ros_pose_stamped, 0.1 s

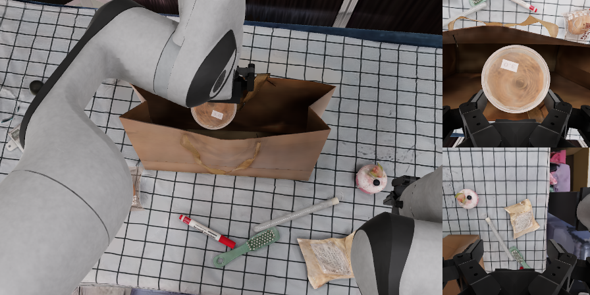R 320 -253 297, -4 2 -100, -100 2 4, 85. L 533 73 301, -2 0 -100, -7 100 0, 75. Camera 187 18 1095, 29 4 -96, 12 -99 0
right_pose: {position: {x: 0.3203, y: -0.2533, z: 0.2975}, orientation: {x: 0.699, y: -0.715, z: -0.018, w: 0.007}}
right_gripper: {position: 0.0849}
left_pose: {position: {x: 0.5334, y: 0.0729, z: 0.3010}, orientation: {x: 0.033, y: -0.999, z: 0.000, w: 0.008}}
left_gripper: {position: 0.0754}

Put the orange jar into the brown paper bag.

left_pose: {position: {x: 0.5287, y: 0.0739, z: 0.2628}, orientation: {x: 0.033, y: -0.999, z: 0.002, w: 0.001}}
left_gripper: {position: 0.0353}
